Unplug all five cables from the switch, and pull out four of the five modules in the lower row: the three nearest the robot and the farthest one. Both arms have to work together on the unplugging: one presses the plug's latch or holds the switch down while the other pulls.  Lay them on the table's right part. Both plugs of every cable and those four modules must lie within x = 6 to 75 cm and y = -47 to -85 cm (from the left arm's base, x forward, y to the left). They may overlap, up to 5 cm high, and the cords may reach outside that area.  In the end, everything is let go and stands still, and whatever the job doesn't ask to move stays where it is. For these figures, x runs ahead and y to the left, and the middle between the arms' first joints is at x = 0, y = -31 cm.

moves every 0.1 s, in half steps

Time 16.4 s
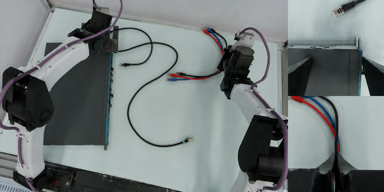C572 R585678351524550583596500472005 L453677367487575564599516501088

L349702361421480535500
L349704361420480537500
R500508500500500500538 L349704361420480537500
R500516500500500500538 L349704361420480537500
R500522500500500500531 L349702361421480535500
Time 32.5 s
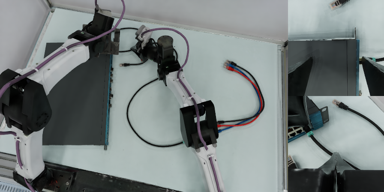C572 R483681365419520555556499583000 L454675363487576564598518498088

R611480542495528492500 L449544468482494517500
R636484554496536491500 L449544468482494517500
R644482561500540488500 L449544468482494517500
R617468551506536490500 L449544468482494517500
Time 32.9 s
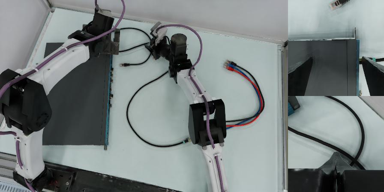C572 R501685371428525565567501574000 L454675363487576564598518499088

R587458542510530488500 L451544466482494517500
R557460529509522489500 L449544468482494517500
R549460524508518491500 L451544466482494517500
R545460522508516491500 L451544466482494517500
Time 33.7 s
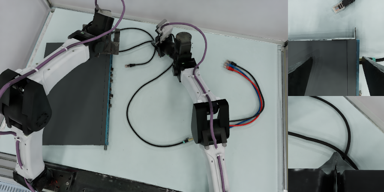C572 R508684375435526572574497568000 L454675363487576564598518499088

R526464512507508497500 L451544466482494517500
R502472504506502499500 L449544468482494517500
R480482494504494500500 L451544466482494517500
R469490492503490502500 L449544468482494517500
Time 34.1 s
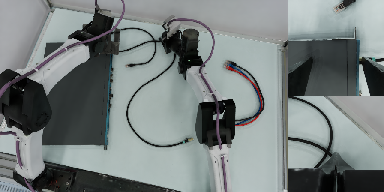C572 R515680378441527576578494562000 L454675363487576564598518499088

R469496490502490504500 L451544466482494517500
R470496491501490503500 L449544468482494517500
R472496492501492503500 L451544466482494517500
R482494495502494504500 L451544466482494517500
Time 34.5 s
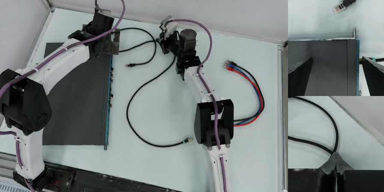C572 R511680377439526575576494564000 L454675363487576564598518499088

R492496497 L449544468482494517500
R502496501 L449544468482494517500
R505498503 L449544468482494517500
R506498502 L451544466482494517500
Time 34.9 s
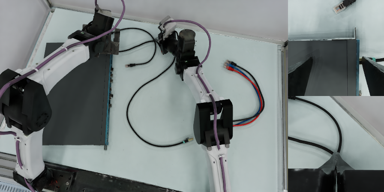C572 R510679376437525574575494566000 L454675363487576564598518499088

R508500503 L451544466482494517500
R506502502 L449544468482494517500
R504502500 L449544468482494517500
L451544466482494517500
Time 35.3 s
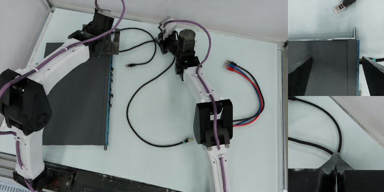C572 R510679376437525574575494566000 L454675363487576564598518499088

L451544466482494517500
L451544466482494517500
L451544466482494517500
L451544466482494517500
R515486495498500499540 L451544466482494517500
R527472491498500499540 L451544466482494517500
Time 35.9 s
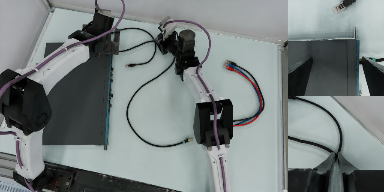C572 R510680376437525574575495566023 L454675363487576564598518499088

R550466482487498494532 L449544468482494517500
R571462479477496492500 L451544466482494517500
R576472477471496489500 L451544466482494517500
R571488474470494488500 L451544466482494517500
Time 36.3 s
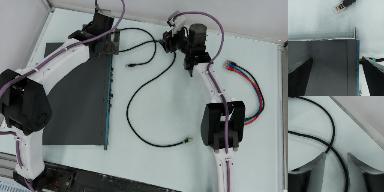C572 R520674374438532572576499565040 L454675363487576564598518499088

R543504478476494489500 L451544466482494517500
R514514478481492493500 L451544466482494517500
R499514483489492495500 L451544466482494517500
R496508488493492496500 L451544466482494517500
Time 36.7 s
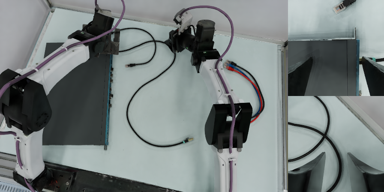C572 R525674372439539569576503565040 L454675363487576564598518499088

R495504492498494496500 L451544466482494517500
R496500495499494497500 L451544466482494517500
R497500498 L451544466482494517500
L451544466482494517500
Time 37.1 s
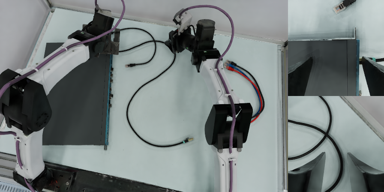C572 R524674371438540567574503567040 L454675363487576564598518499088

L451544466482494517500
R499510497 L451544466482494517500
R499514497 L451544466482494517500
R501512498 L451544466482494517500
R501512498 L451544466482494517500
R501512498 L449544468482494517500
R501512498 L451544466482494517500
R501512498 L451544466482494517500
R501512498 L451544466482494517500
R501512498 L451544466482494517500
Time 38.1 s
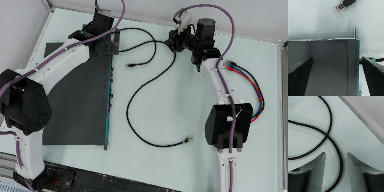C572 R524674371437540567574502568040 L454675363487576564598518499088

R500510500 L451544466482494517500
R500506500 L451544466482494517500
L451544466482494517500
L451544466482494517500
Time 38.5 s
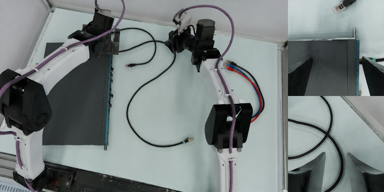C572 R524674371437541567574503568040 L454675363487576564598518499088

L451544466482494517500
L451544466482494517500
L449544468482494517500
L451544466482494517500
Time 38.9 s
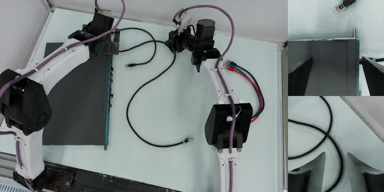C572 R524674371437540567574502568040 L454675363487576564598518499088

L451544466482494517500
L451544466482494517500
L451544466482494517500
R507518504 L451544466482494517500
R513530509 L451544466482494517500
R515546510 L451544466482494517500
R511550509 L451544466482494517500
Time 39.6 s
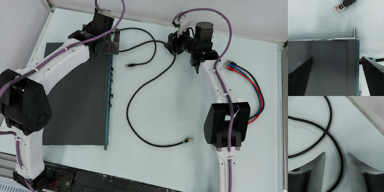C572 R524680371437542566574504568040 L454675363487576564598518499088

R511536509 L451544466482494517500
R510516511507500500500 L451544466482494517500
R510506511507500500500 L451544466482494517500
R509512508507500500500 L451544466482494517500
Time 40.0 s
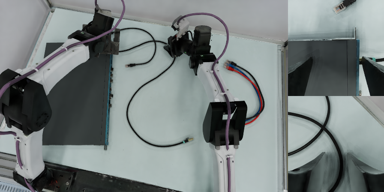C572 R524684372437541566574503568040 L454675363487576564598518499088

R510516504 L451544466482494517500
R509518501 L451544466482494517500
R509514501 L451544466482494517500
R510510504 L451544466482494517500
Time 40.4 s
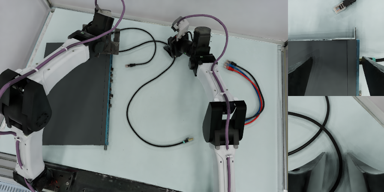C572 R524685372437540567574502568040 L454675363487576564598518499088

R509510501 L451544466482494517500
R509510501 L451544466482494517500
R507508500 L451544466482494517500
R506508499 L451544466482494517500
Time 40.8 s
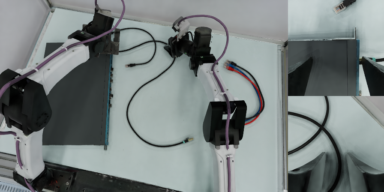C572 R525685372437539567573502568040 L454675363487576564598518499088

R504508500 L451544466482494517500
R506508499 L451544466482494517500
R506508499 L451544466482494517500
R504508500 L451544466482494517500
R504508500 L451544466480494516500
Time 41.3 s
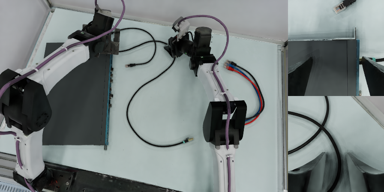C572 R525685372437539567573502568040 L454675363487576564598518499088

R504508500 L451544466480494516500
R504508498 L451544466482494517500
R502508497 L451544466482494517500
R502506497 L451544466482494517500
R502508497 L451544466482494517500
R502506497 L451544466482494517500
R502506497 L451544466480494516500
R502506497 L451544466482494517500
R502506497 L451544466482494517500
R502506497 L451544466482494517500
R502506497 L451544466482494517500
R502506497 L451544466482494517500
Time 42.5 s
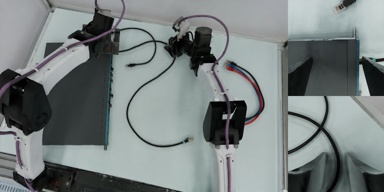C572 R525685373437539567573501568040 L454675363487576564598518499088

R502504497496502500461 L451544466482494517500
R502504497496502500461 L451544466482494517500
R496504495494500501475 L451544466482494517500
R488502492496498502494 L451544466482494517500
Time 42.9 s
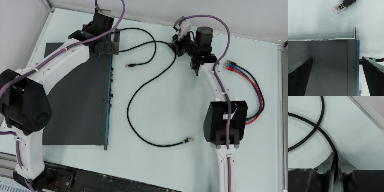C572 R527685373438539568574500567008 L454675363487576564598518499088

R491488487496498502494 L451544466480494516500
R492474483496498502494 L451544466480494516500
R497464467 L451544466482494517500
R501454453498498503494 L451544466482494517500
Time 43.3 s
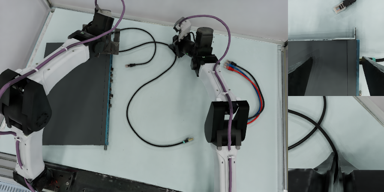C572 R527685370439542567574502567007 L454675363487576564598518499088

R503448443502496504494 L451544466482494517500
R505442444508496505494 L451544466482494517500
R534434477518502502494 L451544466480494516500
R564426508523508501494 L451544466480494516500
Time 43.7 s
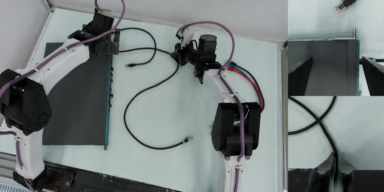C572 R529685360439546564575507566007 L454675363487576564598518499088

R598420536527516496494 L451544466482494517500
R628412549530526491494 L451544466482494517500
R654414556531536484494 L451544466482494517500
R682418561533546478494 L451544466482494517500
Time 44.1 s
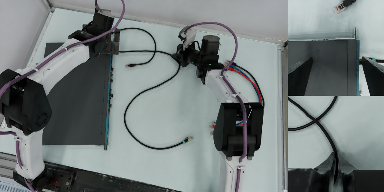C572 R530685358436545563573509568007 L454675363487576564598518499088

R694418564532550476494 L451544466480494516500
R709420567533554474494 L451544466480494516500
R704420566533552474494 L451546466480494516500
R643420551532536480494 L460538470483496515500
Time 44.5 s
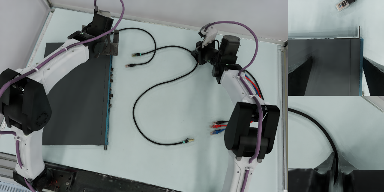C572 R557685363456548576587502550007 L453676363485577563598519499088

R544420535529514485494 L462534471484496514500
R481418530528498489494 L462530474484498514500
R473418530527494491494 L462528474484498514500
R476418527529494492494 L464526475486496515500
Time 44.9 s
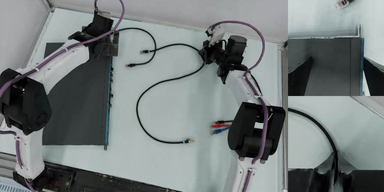C572 R561685364462550578589498545007 L453677362485577562598520499089

R478420526528494494494 L464526475486498515500
R487422525525494497494 L464526475486498515500
R499426531525496497494 L464526475486496515500
R510440525522500500495 L464526475486496515500
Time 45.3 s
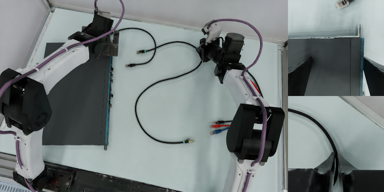C572 R557680365461547579588494547007 L453677362485577562598520499089

R510460521516500501494 L464526475486496515500
R507476514511500502494 L464528475484498514500
R504486509 L464526475486498515500
R504492505 L464526475486498515500
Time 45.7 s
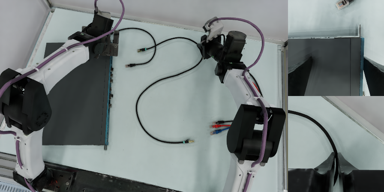C572 R557675367460541582588490547007 L453677362485577562598520499089

R503496502 L464528475486496515500
R504504500 L464528475486496515500
R504506498 L464526475486498515500
R504508498 L464526475486496515500
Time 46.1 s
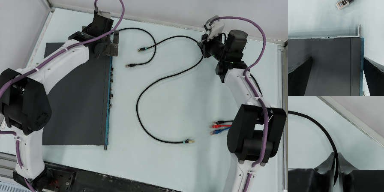C572 R557674368460540582587490548007 L453677362485577562598520499089

R502510497 L464526475486496515500
R499510497 L464526475486496515500
R499510497 L464526475486498515500
R499510497 L464526475486496515500
R499510497 L464528475486496515500
R499510497 L464526475486496515500
R499510497 L464526475484496514500
R520500484 L474520478487498509500
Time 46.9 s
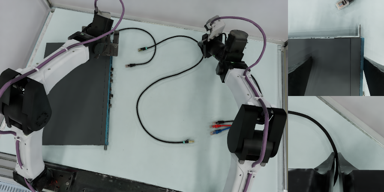C572 R558674368460540582588490547007 L453677362485577562598520499089

R541490474 L482514484491498504500
R574476450 L493508488492498497500
R602458433 L501502491494500494500
R611450426499510497495 L509496496496500488500
